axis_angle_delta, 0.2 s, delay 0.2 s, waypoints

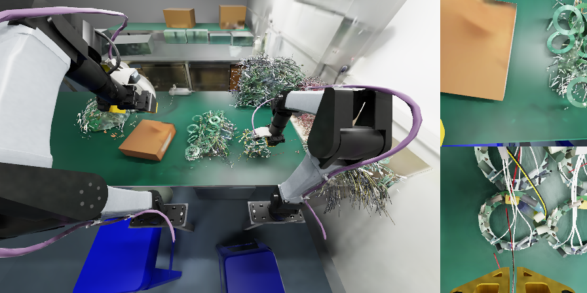R 289 -259 73, -2 0 -100, 100 4 -2, 0. L 271 264 297, 44 -3 -90, -4 -100 1, 93. Camera -85 -1 552, 61 -2 -80, -3 -100 1

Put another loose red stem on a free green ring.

right position: -0.2 0.0 -2.0; rotation: 0.00 -0.04 1.00 15.2; gripper: 0.0
left position: 0.0 0.0 0.0
